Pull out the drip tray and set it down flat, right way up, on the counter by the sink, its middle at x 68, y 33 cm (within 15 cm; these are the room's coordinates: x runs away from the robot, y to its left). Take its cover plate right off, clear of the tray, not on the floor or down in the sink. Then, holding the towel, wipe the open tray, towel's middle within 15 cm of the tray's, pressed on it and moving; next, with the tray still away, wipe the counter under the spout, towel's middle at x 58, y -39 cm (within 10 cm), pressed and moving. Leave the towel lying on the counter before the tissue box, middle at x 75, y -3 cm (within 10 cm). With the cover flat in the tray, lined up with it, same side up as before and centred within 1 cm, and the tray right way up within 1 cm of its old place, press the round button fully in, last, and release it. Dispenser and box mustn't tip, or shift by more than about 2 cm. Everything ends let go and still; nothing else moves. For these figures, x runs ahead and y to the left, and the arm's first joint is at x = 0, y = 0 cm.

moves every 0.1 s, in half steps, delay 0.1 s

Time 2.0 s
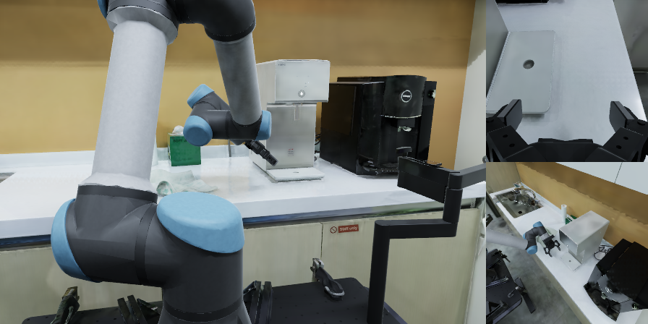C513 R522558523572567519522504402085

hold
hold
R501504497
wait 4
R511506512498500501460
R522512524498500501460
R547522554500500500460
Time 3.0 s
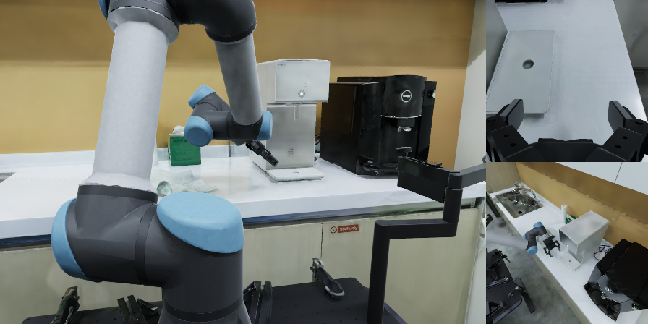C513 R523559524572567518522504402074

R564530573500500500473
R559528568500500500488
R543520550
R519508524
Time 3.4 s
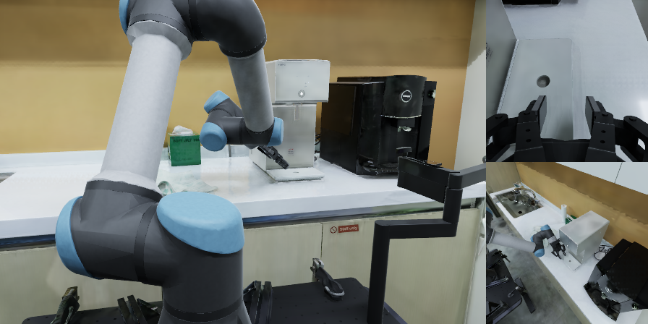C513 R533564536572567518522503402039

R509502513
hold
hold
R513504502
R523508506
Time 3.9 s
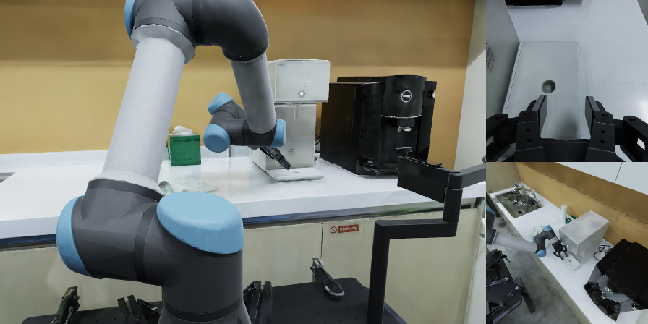C513 R535564537572567518522503402039

R546518509
R558522515
R557522513
R542516511
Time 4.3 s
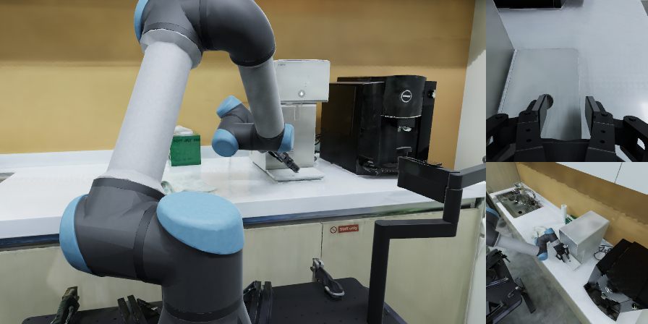C513 R543567539572567518522503402039

R521512505
R508512502
R500512500
R497514499
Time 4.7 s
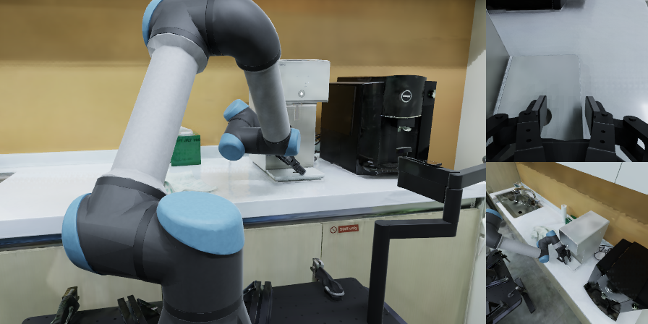C513 R546570540572567518522503402039

R497510499
R497506499
R497502499500500500461
R497502499500500500461
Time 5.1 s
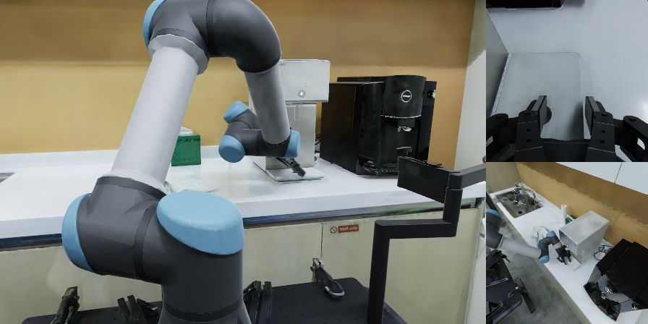C513 R546571540572567518522504402037

R499502498500500500464
R494498492500498500467
R494500497500498500470
R500500500500500500470
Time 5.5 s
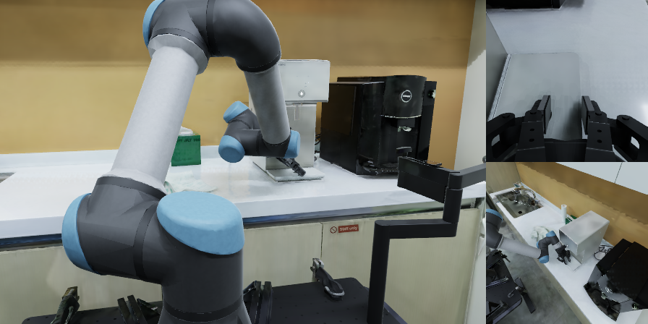C513 R546570539572567518522504402030

R500500500500500500470
hold
R496500497
hold
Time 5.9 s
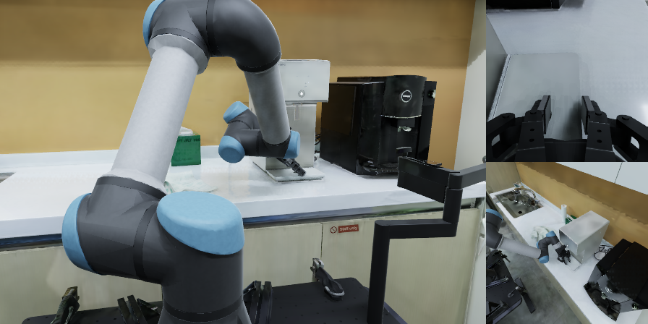C513 R547570539572567518521504402030

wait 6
R501500488
R502500478
R505496463
R508494455
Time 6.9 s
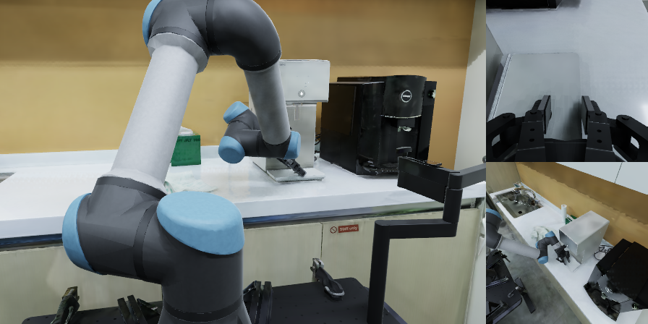C513 R547570537572567519522504402030

R510482434
R507470419
R463452427
R421442445
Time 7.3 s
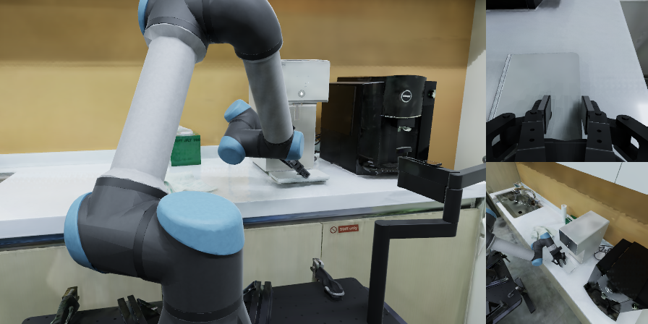C513 R547568525572567518522503402030

R376434464
R364432466
R351432471
R350436469502498499490
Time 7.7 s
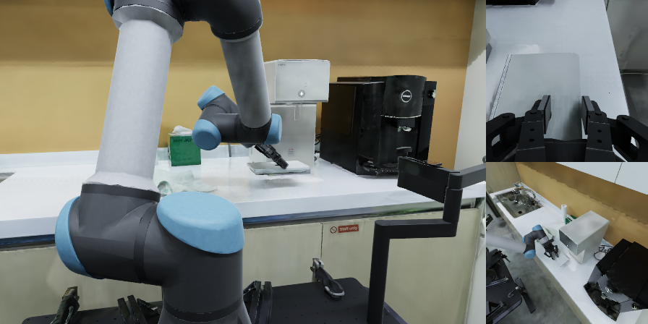C513 R526558518572567518522503402030

R346448471502494499490
R345458469502490499490
R342474471502488499490
R342482471502486499490
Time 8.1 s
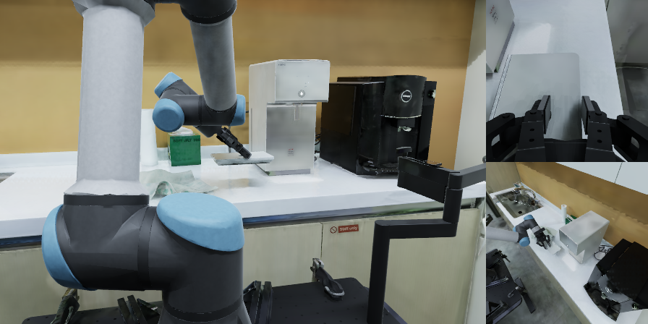C513 R498550512571567521526503403030

R339490470502484499490
R341492470502482499490
R339492470503482501490
R340492472503482501490
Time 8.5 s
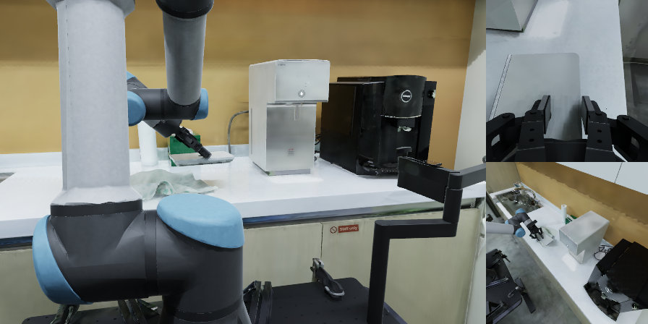C513 R465549506568567529537502407031

R338490473503482501490
R340492472502482499490
R338492473502482499490
R338496473502482499490
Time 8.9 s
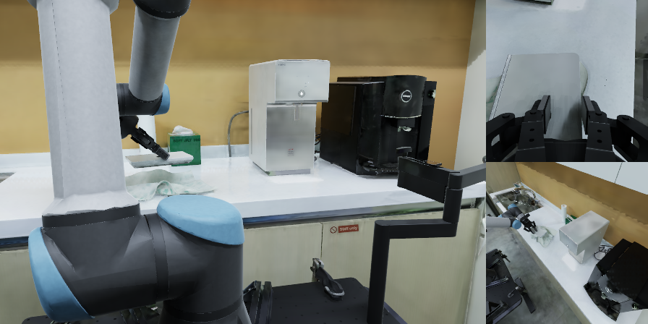C513 R440549501565567536546503411031

R336496474503482501490
R338498473501482502490
R338496473501482502490
R338498473500482500490
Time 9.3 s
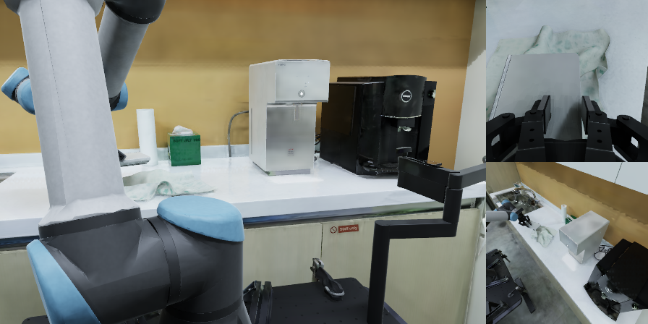C513 R407548495560567544557503418031

R338500473502482499490
R338504473502482499490
R362526476502486499490
R387546479500490500490
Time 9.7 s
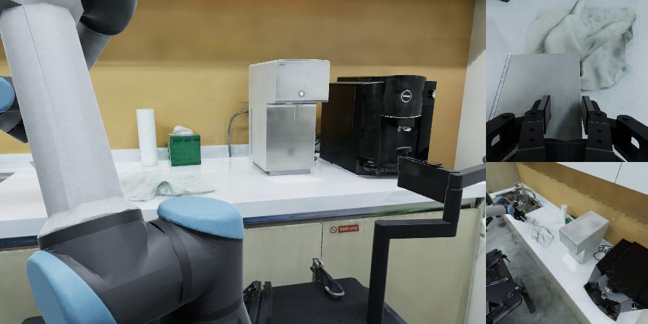C513 R382549491555567550565503424031

R424574486
R442588490
R463582495
R471564497
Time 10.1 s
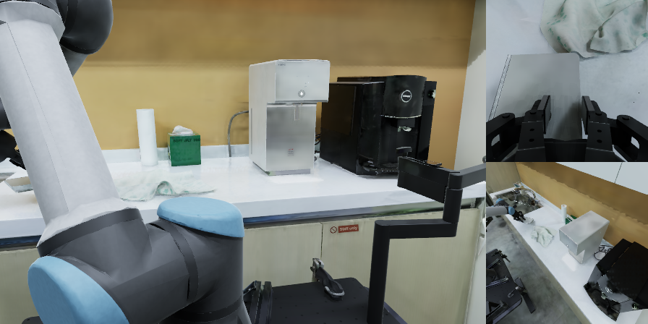C513 R368562488554567551567503426031

R484538500
R491526500
R496514502
R496514502
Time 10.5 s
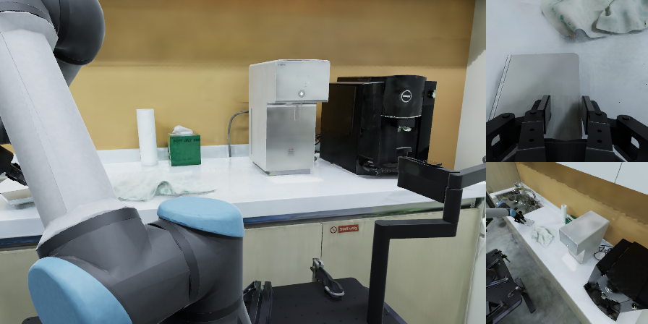C513 R366570487554567551567503426031

R498510501
R498506501
R500506500
R500506500
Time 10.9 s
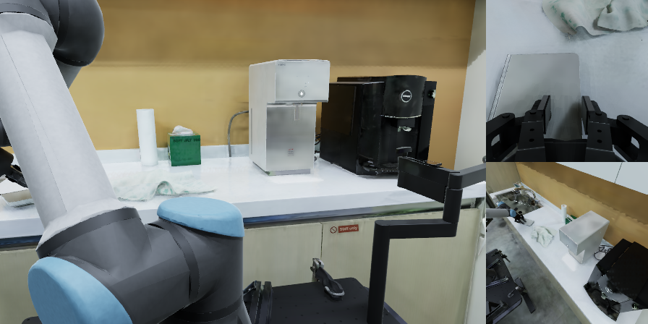C513 R366570488554567552567503426031

R500506500
R500506500
R500506500
R500506500
R500506500
R500506500
R500506500
R500506500
R500506500
R499502498500498500514
R499498498500498500509
R499498498500500500509
hold
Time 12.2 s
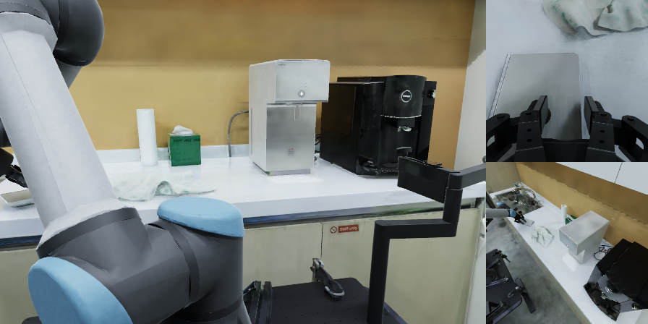C513 R366570487553567552568503426039

R497484499500498500500
R497472499498496501500
R495470498493478504461
R492476498488464507461
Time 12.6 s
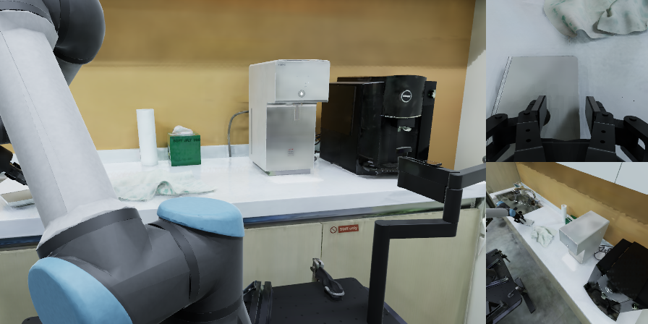C513 R366568487552567552569502428038

R488484495483444507463
R487486493479438507479
R486490491477432508495
R487490493477434508500
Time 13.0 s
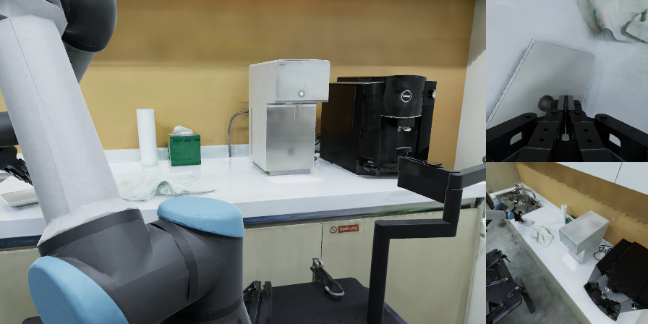C513 R363566485531576558589498454001

R487492493479436507500
R490492494480440506500
R493492495485456506499
R496492497491470505499
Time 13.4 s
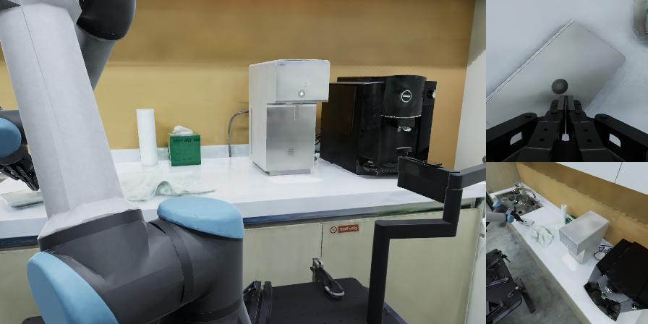C513 R361566484506584553600498492001

R498494501496488502499
R500494504
R500494504
R502494504
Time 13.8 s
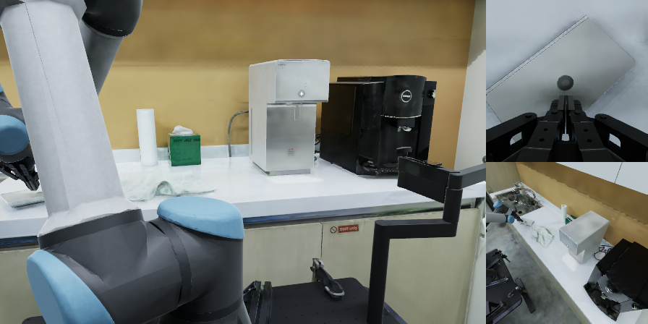C513 R361566483500586551600499501001

R502494504
R502494504
R499496503
R499496503
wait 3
R498504517
R498508535
R499514548
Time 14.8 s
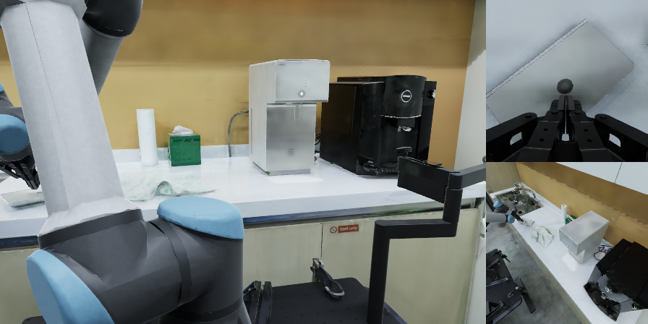C513 R361565486500586551600500501001

R499516548
R498520530
R498522513
R499524498
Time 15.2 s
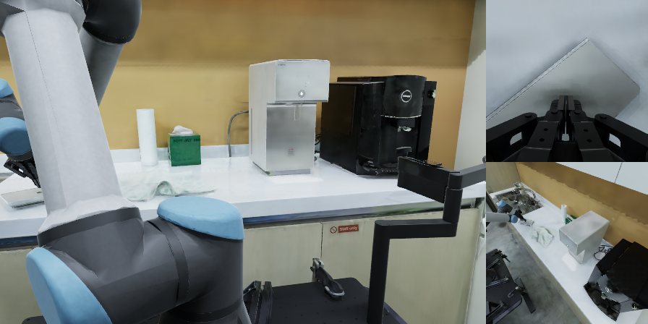C513 R360567492499586552600500501001

R499524498
R501520497
R501516497
R501512497
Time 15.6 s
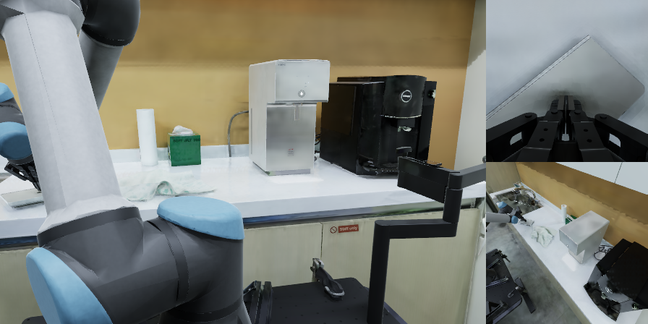C513 R360569493499586552600500501001

R501512497
R501510497
R501508497
R499504498
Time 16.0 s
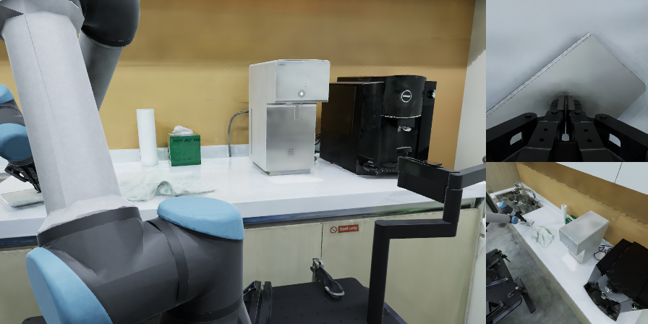C513 R360570492500586551600500501001

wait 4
R500502500500492500499
R499502498500484500499
R499502498500466500499
R499502498500456500499
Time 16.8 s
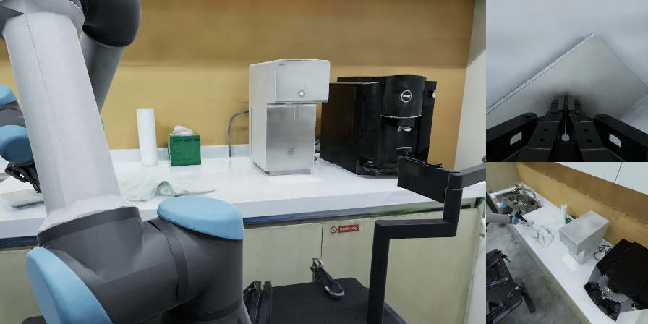C513 R360570492495586551599500510001

R499502498500446500499
R499502498498448501499
R501502497497458499499
R503502496499470498499
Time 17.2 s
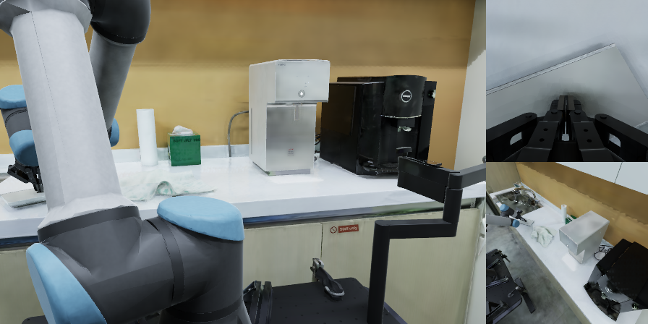C513 R359570492478586547591501541001

R503502496499486498499
R503502496500494500499
R502494499
R502484499
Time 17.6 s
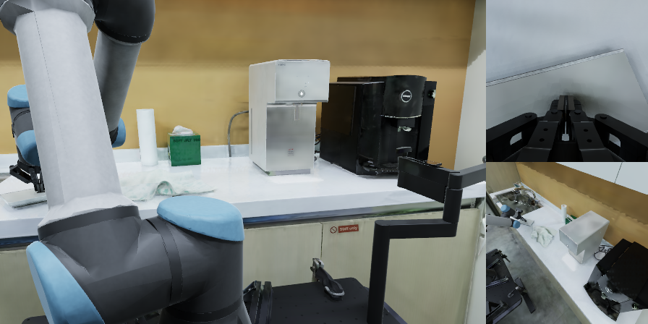C513 R359570492476586546589500546001

R493474508
R485466519
R478464527
R476470527
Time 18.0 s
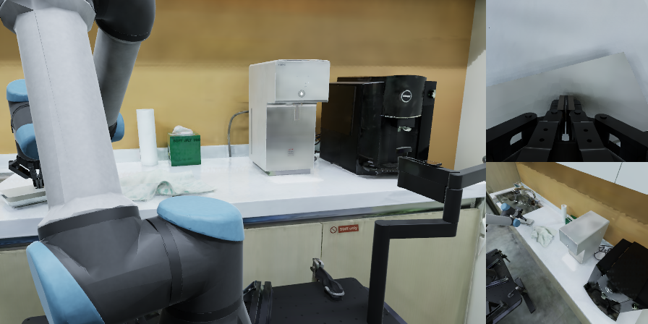C513 R358567494476586545589500547001

R483482518
R491490509
R498496501
R498496501
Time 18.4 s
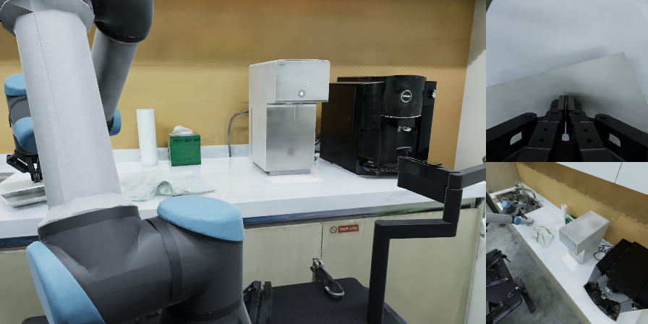C513 R355564497476586545589500547001

R498496501
R500496500
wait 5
R490498512
R481500524
R465502544
R454508554
R447510562
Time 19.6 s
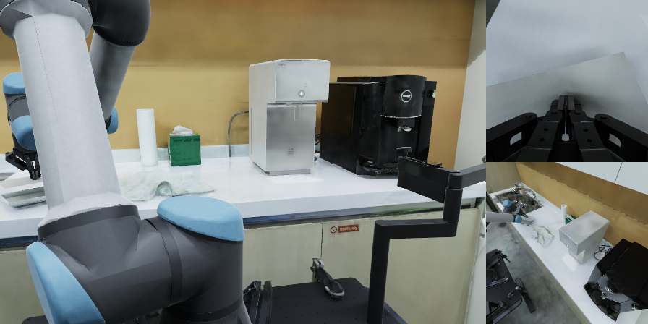C513 R350563503476585546589500547001

R447512562
R449512561
R449512561
R449516561
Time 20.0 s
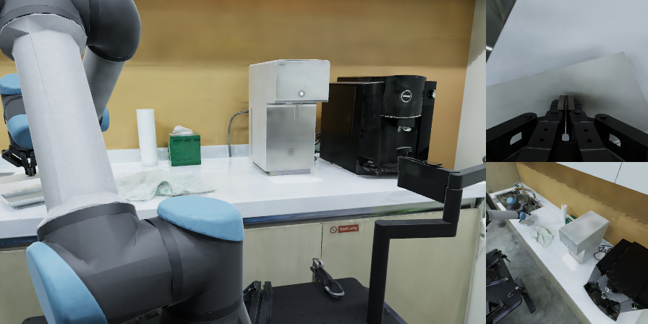C513 R342564513476585546589500547001

R449518561
R459532547
R472542533
R487550514
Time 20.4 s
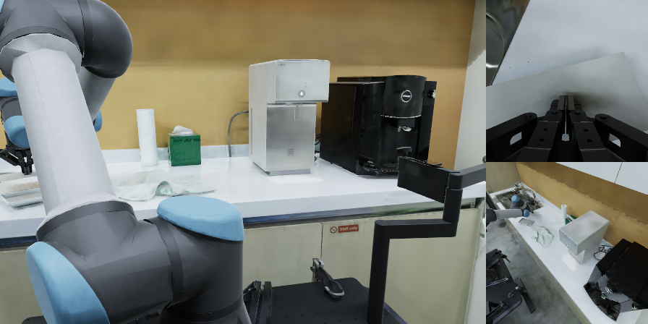C513 R334566523476585546589500547001

R494548506
R500540500
R500534500
R502524499
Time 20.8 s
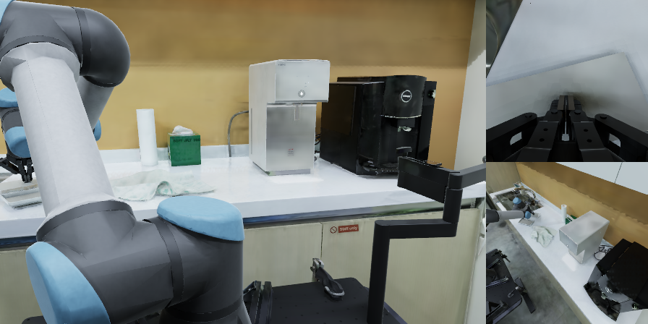C513 R332573525476585546589500547001

R502518499
R502512499
R500510500
R500510500
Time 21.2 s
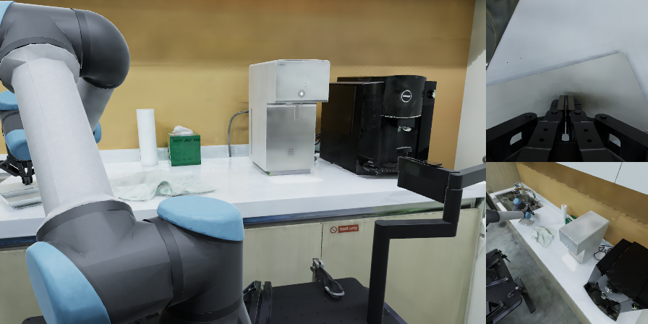C513 R332574524476586546589500547001

R500506500
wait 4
R500496500
R499490498
R499490498496500505499
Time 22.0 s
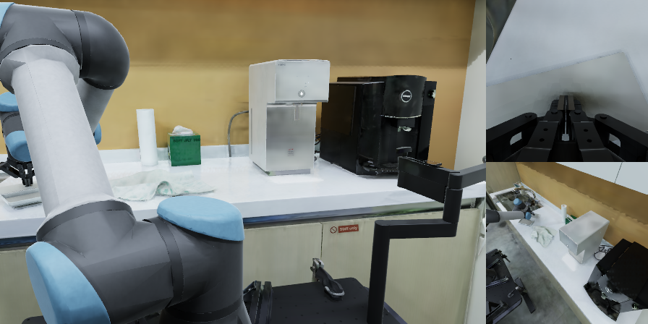C513 R332575524476586545589500547001

R500490500491500509499
R501490502488500516499
R502488504484500517499
R502486504484500517499
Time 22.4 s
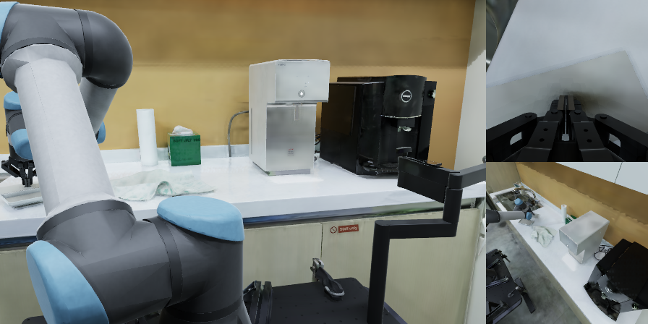C513 R332575524471587540588508546001

R504484503486500516499
R504470503494500510499
R505456502
R513430500
